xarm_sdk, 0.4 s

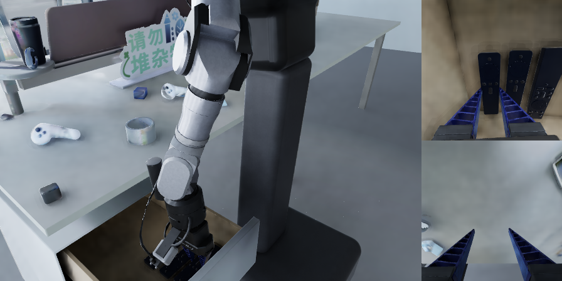R 366 -270 371, 0 -1 -100, 5 -100 1, 71. L -117 417 50, -12 0 -99, 99 -1 -12, 36. Camera -506 823 754, 55 -66 -51, -76 -65 0
right.set_servo_cartesian([366.1, -269.5, 371.4, 179.7, -0.2, 2.9])
right.set_gripper_position(584)
left.set_servo_cartesian([-116.5, 416.6, 50.1, -173.3, 0.2, 89.7])
left.set_gripper_position(296)

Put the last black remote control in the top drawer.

right.set_servo_cartesian([365.9, -269.5, 371.4, 179.6, -0.2, 2.9])
right.set_gripper_position(588)
left.set_servo_cartesian([-117.1, 417.8, 45.8, -173.3, 0.2, 89.9])
left.set_gripper_position(0)
